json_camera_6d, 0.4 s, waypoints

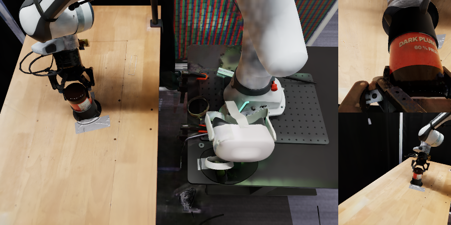R -310 -53 870, 6 87 48, 99 -10 5, 72. Camera 860, 0 -45 -89
{"arm": {"position": [-0.310, -0.053, 0.870], "rotation": [-0.087, -0.479, 0.874, 0.994, -0.096, 0.046], "gripper": 0.072}}

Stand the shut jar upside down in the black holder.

{"arm": {"position": [-0.310, -0.049, 0.875], "rotation": [-0.086, -0.468, 0.879, 0.994, -0.096, 0.045], "gripper": 0.088}}
